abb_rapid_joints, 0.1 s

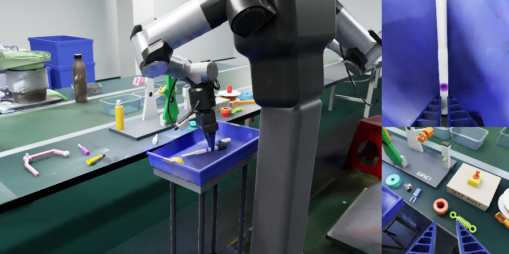R joints 30 -26 -39 -142 96 -73 49, 263 -282 204, 67 47 -57, 57 -82 0, 28. L joints -56 44 -84 -112 60 68 -55, 183 80 -24, -14 -6 -99, 86 -51 -9, 9. Camera -569 1004 473, 64 -69 -33, -73 -68 1
T_ROB_R: MoveAbsJ [30.3,-25.6,-38.6,-142.5,96.0,-73.3,49.0], vmax, fine, tool0;
T_ROB_R: g_MoveTo 27.6;
T_ROB_L: MoveAbsJ [-56.1,43.7,-84.1,-111.8,60.0,68.4,-55.1], vmax, fine, tool0;
T_ROB_L: g_MoveTo 9.5;

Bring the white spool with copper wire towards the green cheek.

T_ROB_R: g_MoveTo 28.2;
T_ROB_L: MoveAbsJ [-57.2,45.1,-83.1,-114.6,61.2,69.8,-56.2], vmax, fine, tool0;
T_ROB_L: g_MoveTo 0.0;
